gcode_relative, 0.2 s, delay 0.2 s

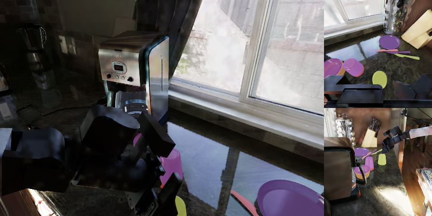R 430 -213 121, 74 -37 -56, -44 -90 0, 74. Camera 217 -389 480, 67 57 -47, 65 -76 0

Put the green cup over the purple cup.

G91 G1 X0.3 Y0.1 Z1.2 A-0.2 B-0.1 C0.0 S74.0
